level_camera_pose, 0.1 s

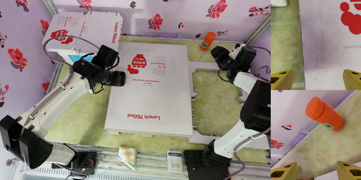R 415 678 524, -17 43 89, 65 72 -23, 46. L -103 625 343, 18 90 41, 98 -12 -16, 59. Camera 803, -1 91 41, 100 2 0
R604670381483543589565572477046 L474656336518590541598488484059

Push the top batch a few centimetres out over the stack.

R599663374469524592547588493047 L474657338517588544598488486060
